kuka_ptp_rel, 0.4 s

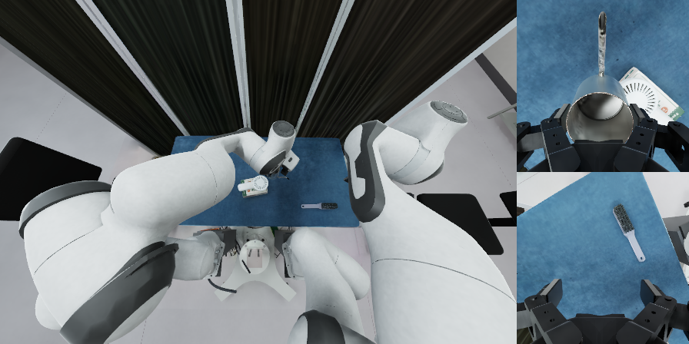R joints -37 -38 10 -147 7 109 42, 319 -396 331, -1 1 -100, -89 46 1, 85. L joints -7 1 -36 -133 0 133 39, 374 -97 197, -1 -1 -100, -80 60 0, 63. Camera 99 -22 884, 35 0 -94, 2 -100 0

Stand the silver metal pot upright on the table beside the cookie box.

R: GRIP(85.0)
L: PTP_REL {A1 -4.24, A2 10.81, A3 -0.20, A4 -1.88, A5 11.23, A6 10.10, A7 -4.32}
L: GRIP(22.9)
